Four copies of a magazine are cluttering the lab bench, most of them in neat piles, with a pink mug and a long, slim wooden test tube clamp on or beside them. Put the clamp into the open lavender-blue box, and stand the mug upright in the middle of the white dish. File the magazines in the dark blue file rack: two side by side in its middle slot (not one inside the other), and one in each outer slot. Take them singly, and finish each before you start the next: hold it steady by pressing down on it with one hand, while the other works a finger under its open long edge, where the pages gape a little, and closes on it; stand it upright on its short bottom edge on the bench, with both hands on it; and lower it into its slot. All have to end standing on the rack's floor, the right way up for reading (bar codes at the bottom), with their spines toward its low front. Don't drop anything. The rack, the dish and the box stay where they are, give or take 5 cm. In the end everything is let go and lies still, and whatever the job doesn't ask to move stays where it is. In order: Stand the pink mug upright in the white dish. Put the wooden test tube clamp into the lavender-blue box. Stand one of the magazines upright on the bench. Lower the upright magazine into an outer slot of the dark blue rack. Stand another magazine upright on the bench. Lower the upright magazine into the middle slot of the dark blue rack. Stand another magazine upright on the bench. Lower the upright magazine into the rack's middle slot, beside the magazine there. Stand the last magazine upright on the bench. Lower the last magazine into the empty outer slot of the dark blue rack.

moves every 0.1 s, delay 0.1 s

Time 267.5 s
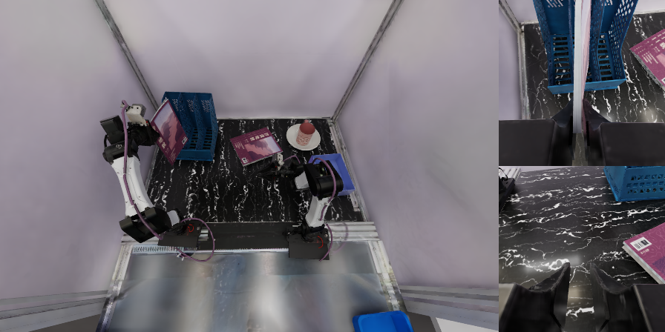C560 R509720367401504510511505599023 L397663385515544588599493487005

L476480508510489506496
L478478507510490507496
L478478506510491506496
L479479506510491506496
L479479506509491506496
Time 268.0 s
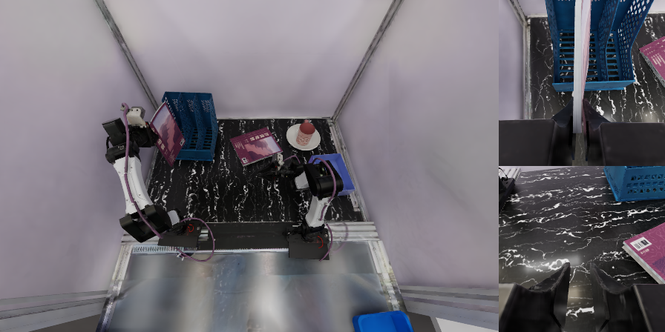C560 R509720367401504510511505599023 L394667386510545589599492492005

L480478506509492506496
L482475505510492507496
L483474504510493507496
L485473504510493507496
L486471503510494507496
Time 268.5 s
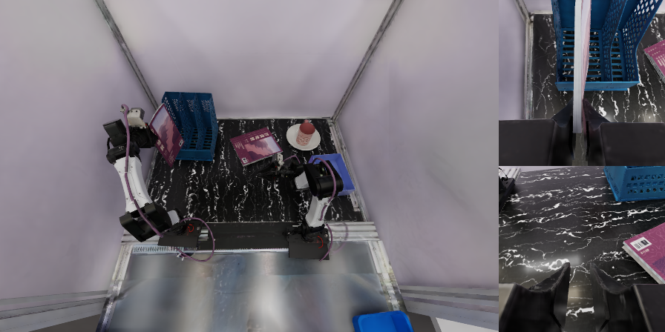C560 R509720367401504510511505599023 L392669387508546588600492495005

L486471503510494506496
L486471502510494506496
L488472502509495506496
L491474501508496506496
L496477501507498504496
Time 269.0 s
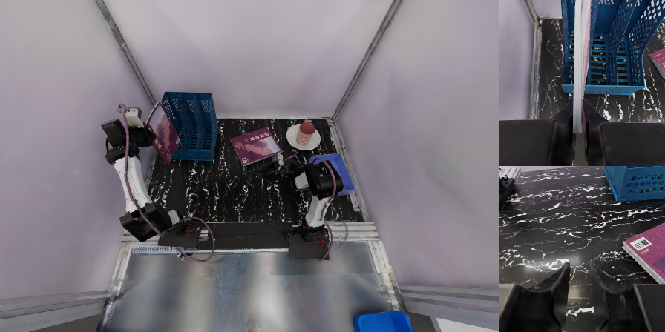C560 R509720367401504510511505599023 L389667387503543590600495499005

L499481500506499503496
L500488500504500502496
L500496500
L500502501
L500504501
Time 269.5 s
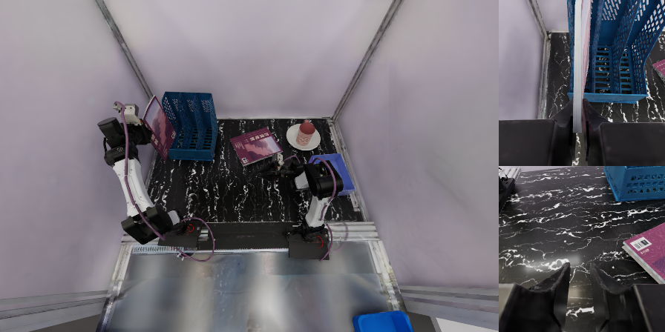C560 R509720367401504510511505599023 L388661387500537593600499500005

L500504501
L500504501
L500504501
L500504501
L500504500
L500503500
L501502499
L501502499
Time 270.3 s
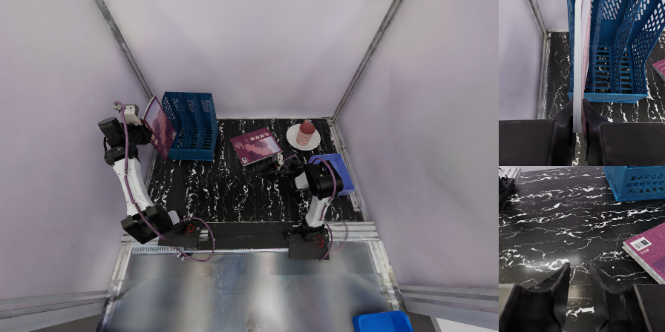C560 R509720367401504510511505599023 L388661388500538593600499500005

hold
L499500514501500500496
L496499529503499501496
L494497538504498502496
L497495546505498502496
L501491547505499501496
L502486542506499501496
L500486543506499501496
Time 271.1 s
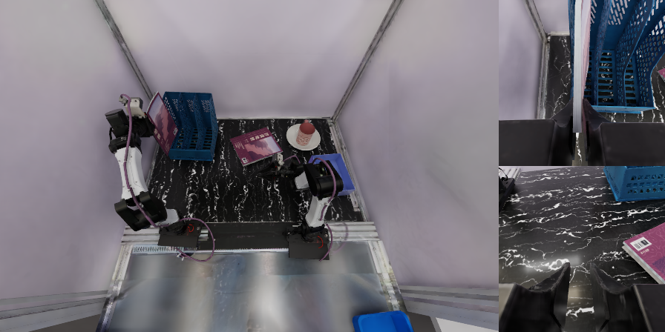C560 R509720367401504510511505599023 L387665401501539592600498500005

L499489544505498500496
L499490545505499500496
L499496547505499499496
L499501546506500499496
L499500538506499499496
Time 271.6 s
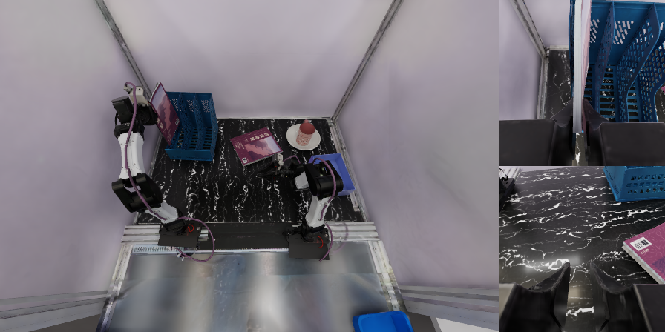C560 R509720367401504510511505599023 L386665417501538592600498500005

L499510527507500500496
L499519517507500500496
L500515510508500501496
L500527506505500499496
L499531504504500499496
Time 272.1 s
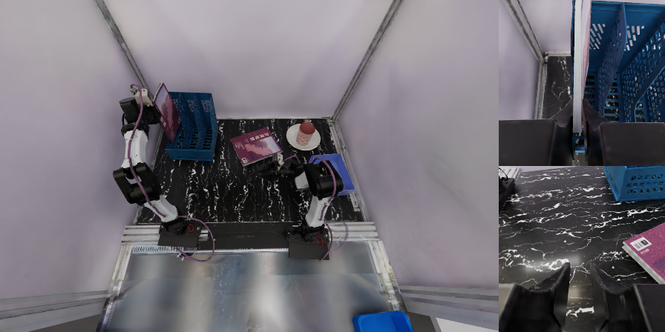C560 R509720367401503510511504599023 L384674425501537593600497500005

L499527503505500499496
L500529502504500499496
L501525503504501499496
L501522503504501499496
L501517503503501499496
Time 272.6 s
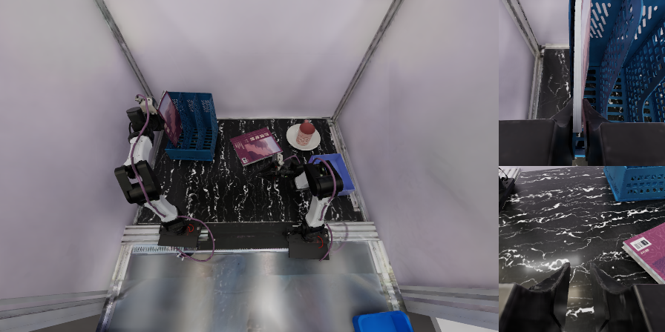C560 R509720367401503510511504599023 L384685425501536593600496500005

L501516501
L502514500
L503515499501501499496
L503516499
L503515499
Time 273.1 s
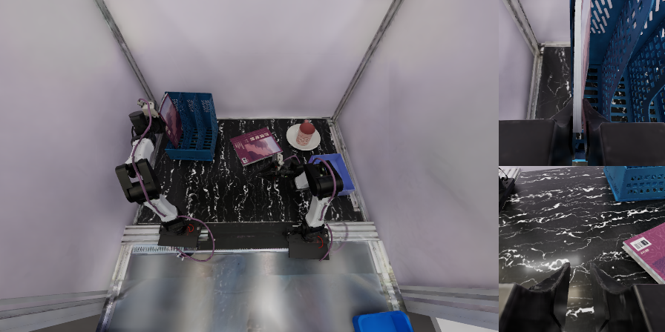C560 R509720367401503510511504599023 L384690426501535594600496500005

L503516498
L503517498499501498496
L503516498
L503512499
L503509498
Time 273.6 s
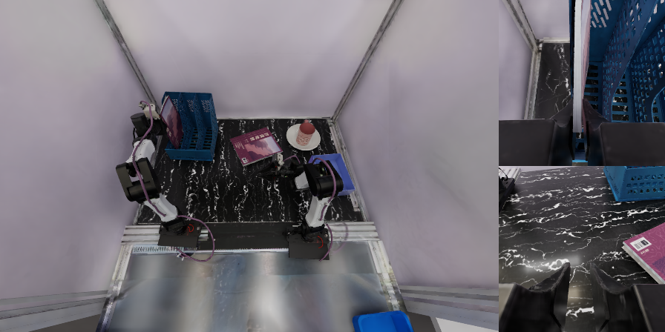C560 R509720367401503510511504599023 L384693426501536593600496500005

L503507498
L503507498
L503507498
L503507498
L503506498
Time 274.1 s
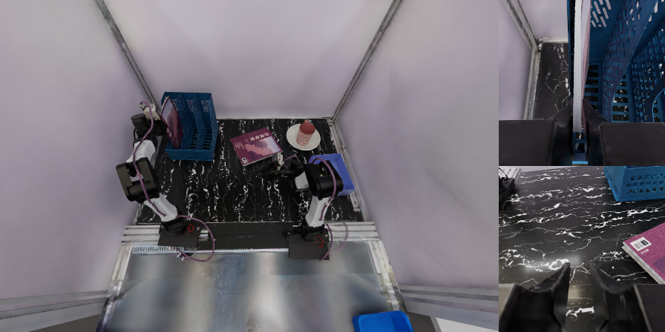C560 R509720367401503510511504599023 L384694426501535594600495500005

L503506498
L503505498
L502505497
L502505497
L502505497
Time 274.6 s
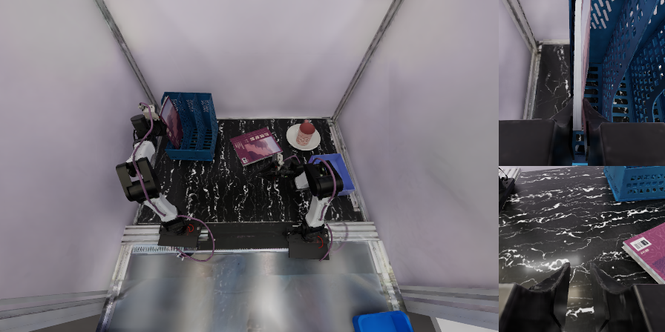C560 R509720367401503510511504599023 L383694426502534594600495500005

L501505497
L501505497
L501505497
L501505497
R497500502492504500500 L501505497498500500517
R494501505485508501500 L501505497498500500517
R491502507478511502500 L502503483497500499515
R489503508474513502500 L501496470498501500500
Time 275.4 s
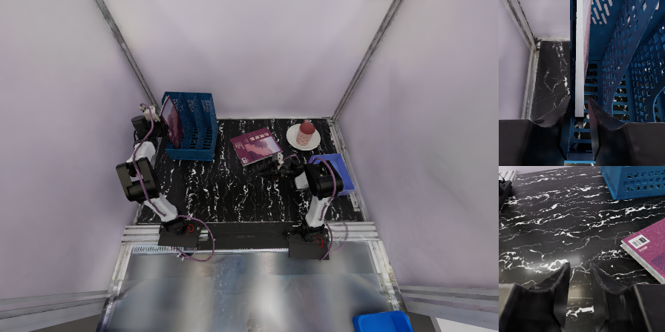C560 R509720368401504514515510598023 L384696425502536593600494500021

R490502505479510502500 L500489471
R490502505479510502500 L498481467502501502500
R491503506477511502500 L495479466503500502500
R491503504479509502500 L495488470
R491502504480510502500 L510489474498502502500
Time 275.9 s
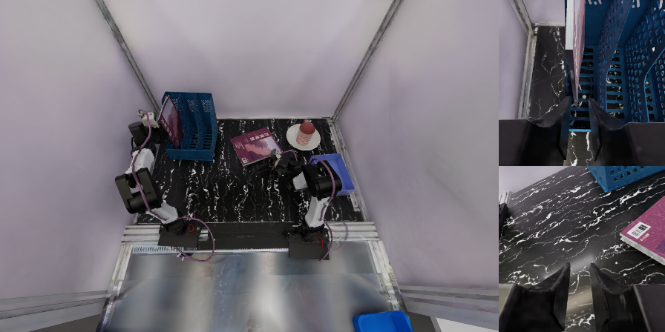C560 R506722371404507526527532591023 L386695412503539592600493500021

R491501504480510503500 L524488481496504502500
R491501505480510503500 L531490482494505502500
R491501504480510503505 L538488484494505503496
R491501505480510503505 L537487485494504504500
R491500505480510504500 L535486487494504505500
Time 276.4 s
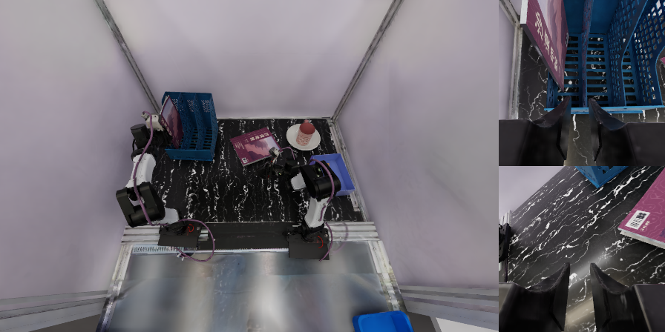C560 R504723372407512534536550579026 L397691404509543590600493494019

R491499505481511504500 L535484490495503505500
R491499505481511505500 L534479493497503505500
R491499505481511505500 L534474496499503505500
R492499505482511505500 L535475500500503505495
R492498506482512505500 L536476504501502504495
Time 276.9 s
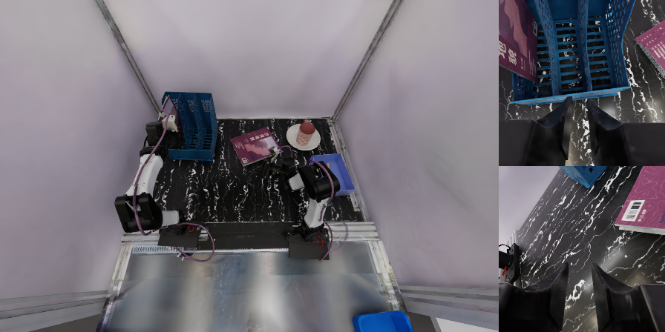C560 R502724374411517543542566562028 L414690399516551584598497483017

R492498505483512505500 L538479507501502503500
R493496504487509504500 L523483508
R493496504488509505500 L522489512500499501500
R494496505488509505500 L524497515499499501500
R493496505486510506500 L535501517498501502500
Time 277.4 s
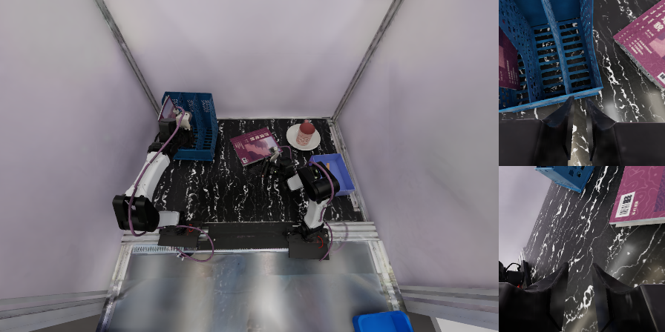C560 R500724375416522550546577544028 L429687399521554582597500475013

R493496503489508505500 L529498515
R493495504489509505500 L526497518500499501500
R493495504489509506500 L525496522501499500500
R493495505487511507500 L533498526501501500500
R494495504490508506500 L527498522
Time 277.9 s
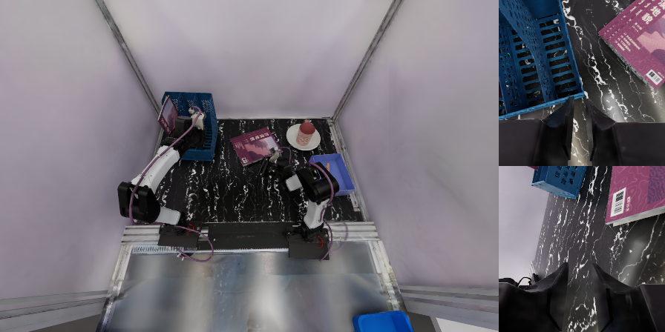C560 R499725376421526556547584528028 L442692402525559577595500469013

R494495505490509506505 L526500524502500500500
R494494505490510506505 L527499527504499500500
R493494505488512507500 L534500532504501499500
R494494504491509506500 L528498529505500499500
R495494505491510506500 L526500530504500498495
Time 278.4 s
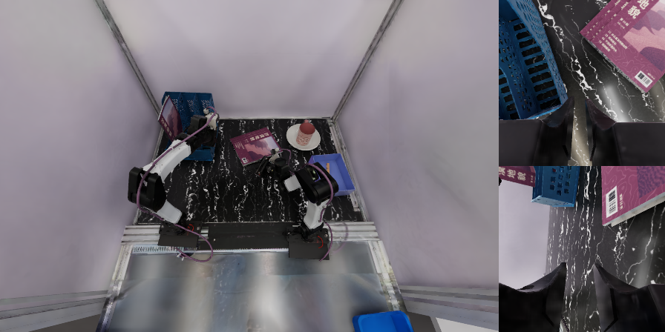C560 R497725377426529561544589511032 L454699406528564571593500463013

R496494506490511507500 L527499532505499498495
R494494506489512508500 L534501536505501498500
R494494504492509507500 L528499531505500498500
R495494505492510507500 L527503530504500499500
R496494505491512507500 L527503531504500499500
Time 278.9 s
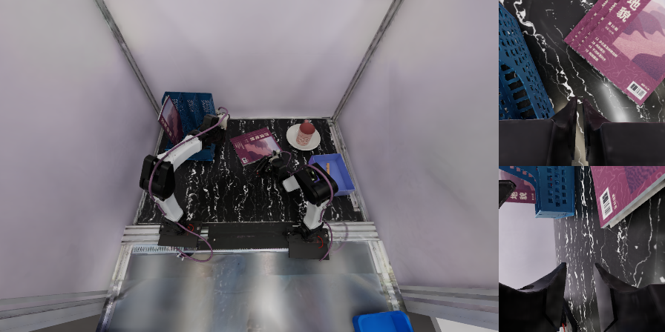C560 R496725379432532566540592496032 L463707412531568567591500458006

R496494505490513508500 L533505536505500499500
R496494505489514509500 L537511536504501499500
R496493507489514509500 L537515535502501499500
R497494507489515509500 L536513536502501499500
R494505508490512506500 L536512536502501499500
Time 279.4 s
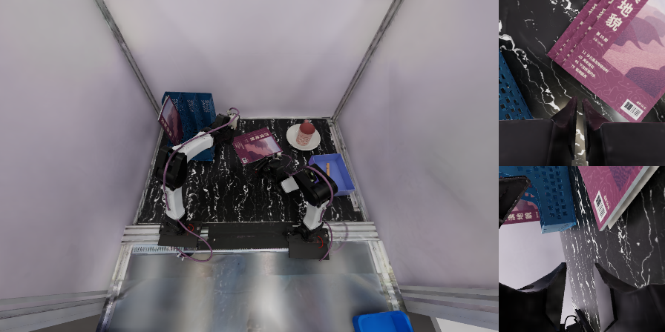C560 R495725380439536570532593479032 L475716420533570564589501454006

R492517509490509503500 L536514533501502499500
R492526511490507501500 L533517528500502500500
R493528508491505499500 L524513520
R495527505492503498500 L520510518500500500494
R494519504495502499500 L518506517501500500494
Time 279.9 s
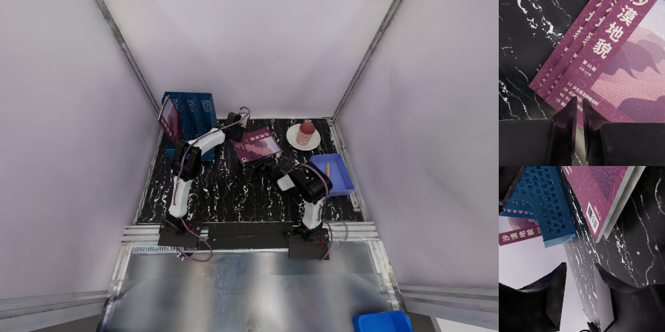C560 R493729384445541572527591468032 L486724429534571561587501450004

R493514507497501499500 L519502521
R494515506497501499500 L517503518
R495514504497501499500 L514505514501500499500
R496513503497501499500 L512504513
R496513502497501499500 L511502513
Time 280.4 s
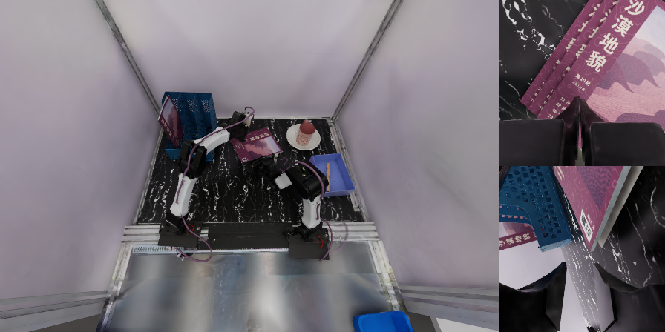C560 R492732387445543572527590467032 L491727433535572560586501449000

R496513502497501499500 L512501513
R496513502497501499500 L512501512
R497514502497501499500 L513501511501500499500
R497512501497501499500 L510500510
R498512500497501499500 L507499508
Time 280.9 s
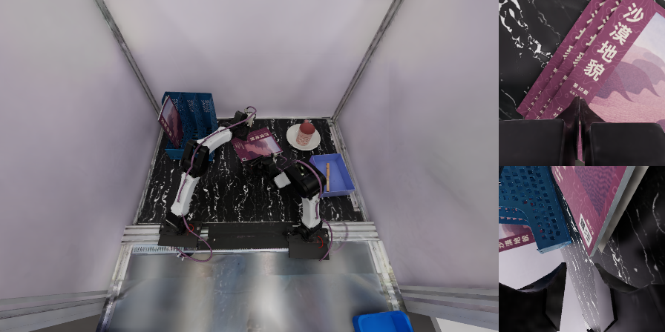C560 R491733388445543572527590466032 L493728435536572560586501448000

R498510499497501499500 L505499506
R498510499497501500500 L505498506
R499510498497501499500 L505498507
R499510498 L505497507
R499509498 L504498506
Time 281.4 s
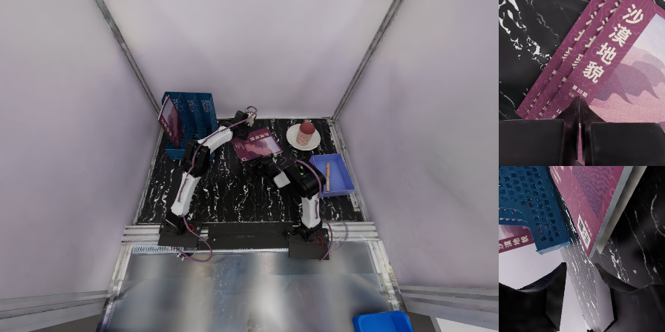C560 R491734389446544572527590465032 L494728436536572560586501448000

R498506499 L503499503
R498503499 L502500502
L501499502
hold
hold
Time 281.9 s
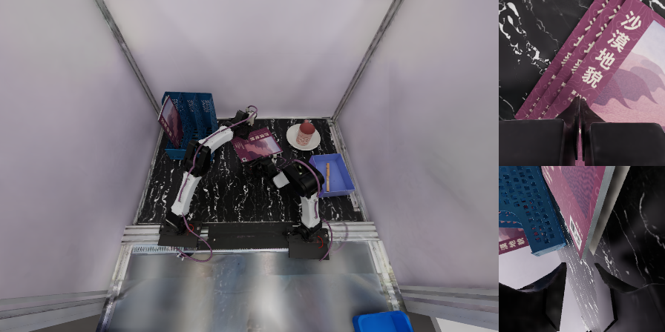C560 R491736388447546571528589464032 L495728437536571560586500449000

hold
R504500503500501500500 L501509502502500500500
R507500506500502500500 L502519504
R514500510500504500500 L502528503
R520500514500506500500 L500537501
R526500518500507500500 L498539497
R529500520500508500500 L498533496499500501500
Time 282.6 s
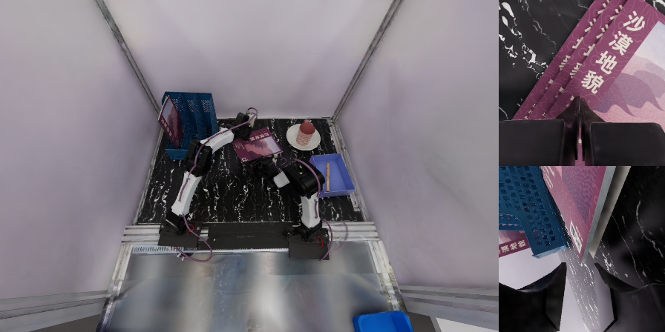C560 R493736390448546572527589463032 L496734438537570561586500449000

R528500518500508500500 L499520498
R527500517500507500500 L499512499
R527500516500507500500 L499512498
R528500516500507500500 L498512498
R528500515500507500500 L498513498
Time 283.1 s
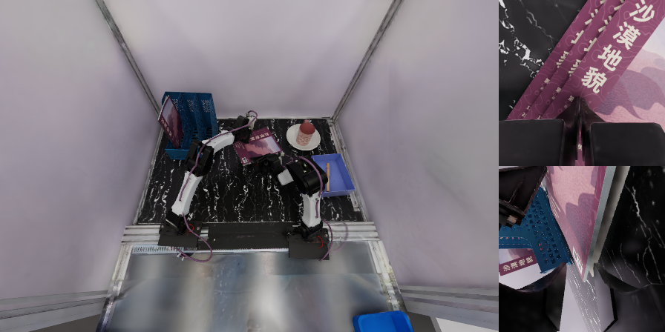C560 R502736397455546577523589461032 L496737438537570561586500449000

R528500515500507500500 L498512498
R519500513501505501500 L498512497
R510500512501503501500 L497512496
R502499512 L497512495497500502500
R499495513502501501500 L496512495497500502500
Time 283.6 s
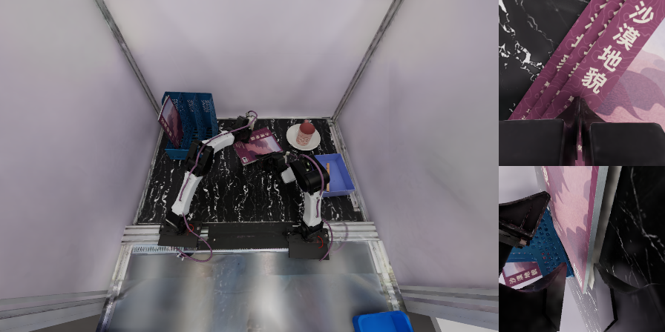C560 R508736401460546579521589459032 L496737438538568563586500449000

R499494513503501501500 L497512495497500502500
R499495512 L497512495497500502500
R499497512502501501500 L496512495497500502500
R498496513503501501500 L497511495497500502500
R500493510505501505500 L497512494497500502500
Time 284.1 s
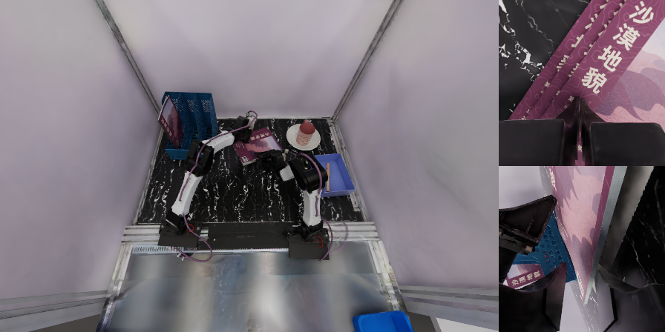C560 R507736405460544580520590460032 L496737438538568563586500449000

R501491507507502509500 L496512494497500502500
R503492503507502509487 L496512494497500502500
R503493500506502508487 L496512494497500503500
R505497497504501506490 L496511494496500503500
R506501494503501505500 L497511494496500503500
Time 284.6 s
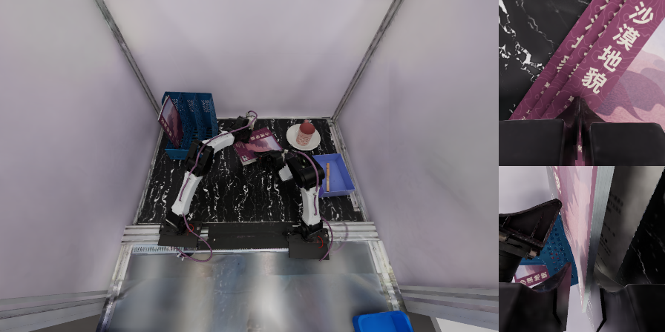C560 R506735407459539583513592463020 L496737439538568563586500449000

R506502494502501504500 L497512494496500503500
R506502494502500503481 L496511494496500503500
R505500495501500502481 L496512494496500503500
R505499496501500502488 L496512494496500503500
R505500496 L496512494496500503500
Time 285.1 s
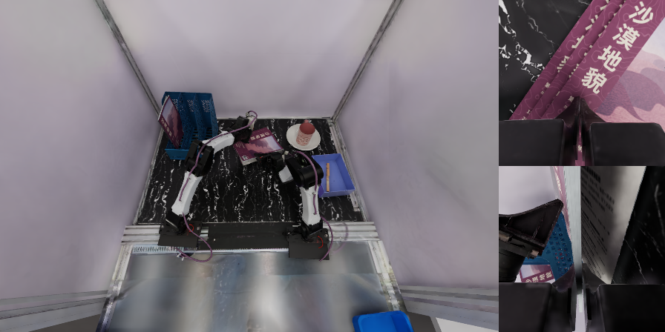C560 R506736407459537584509593464004 L496737439538568563586500449000

R505500496 L496512494496500503500
R505501496 L496511494496500502500
R504503496 L496511494496500502500
R504503496 L496511494496500502500
R502503497 L494511495496500503500
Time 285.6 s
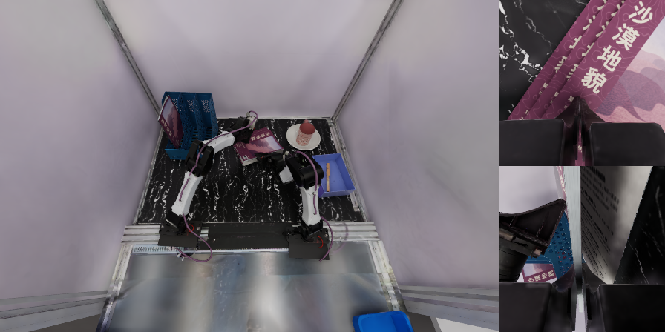C560 R507735407459535584508593465004 L497737438538568563586500448000

R501503498 L493511496496500503500
R500503499 L493511496496500503500
R500502499 L492511497496499503500
L492511497496499503500
R500502499 L492511497497499503500
L493510497497500502500
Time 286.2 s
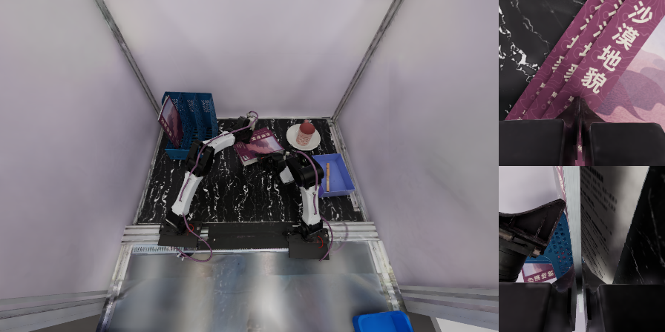C560 R508735406459535584508593465004 L498737438538568563585500448000

L494510496497500502500
L494510496497500502500
L496510495497500502500
L496510495497500502500
L496510495497500502500
L496510495497500502500
L495510495497500502500
L495510495497500502500
L496510495497500502500
L496510495497500502500
L493495492498503501500
L490481489498506501500
L488469487499509500500
R498490498507495497497 L481459482501516498514
R497480498514491493497 L474449479503522495506
R497473499518489492497 L468445475504524495508
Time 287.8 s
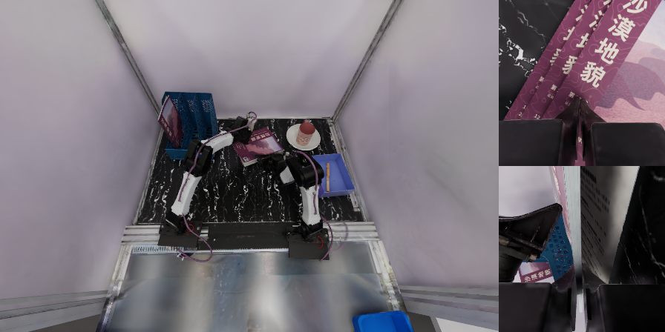C560 R508736405457536583510593465004 L495737434542570557581499441005

R495467499522488490497 L469441478506525494500
R494463499523487490497 L475437481509524493500
R492460497524487491497 L480434480510523493507
R490457497524486492497 L483429481512523492507
R490461498521489494497 L494430490514518491505
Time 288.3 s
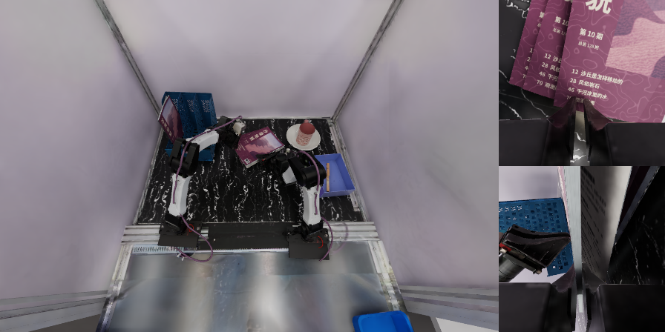C560 R509734403451530582523595479004 L478736421551578537567492426011

R490459498521489495497 L493431490514517491500
R491461500519492497497 L498438497514513491500
R491456498521491497497 L492440489513515491508
R491451496523490497497 L487437485513516491508
R490446494526489496497 L482434480514517490506
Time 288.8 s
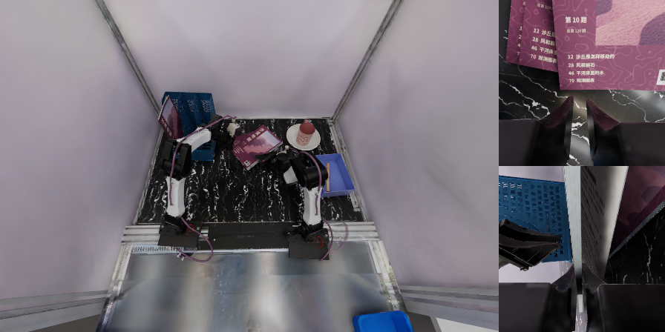C560 R507731400443526578533594492004 L471730412557578526555488417021

R490443494528488496497 L481430477515518488509
R489441494529488497497 L484430475515518487509
R489439495530489498497 L486434472515519486506
R489438495531489498497 L489437469515518485509
R490438495532489499497 L490440466515518484508
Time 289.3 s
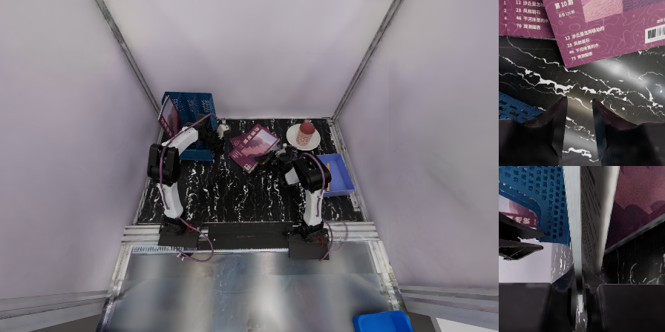C560 R506728395435523573540591508004 L461720402564574519543486411031

R490438494532488499497 L490440465515517484506
R490440494532488499497 L493438466516516483509
R490441493532488499497 L494439464517515482509
R490442493533488499497 L496441462517515481507
R490444492532489499497 L497442461518514480510
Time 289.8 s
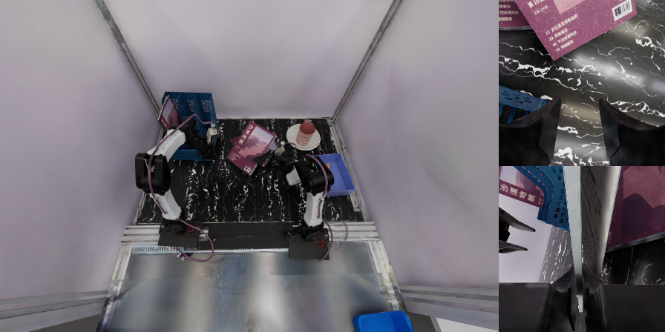C560 R504723391426516566544585528004 L453711388574567511529484406047

R490445492532489499497 L499442461518512479509
R491446492532489499497 L500443459519511478506
R492449495528491501497 L504451471517509481500
R492450494529490500497 L502451472519507482509
R491451492530490500497 L500451471519505482510
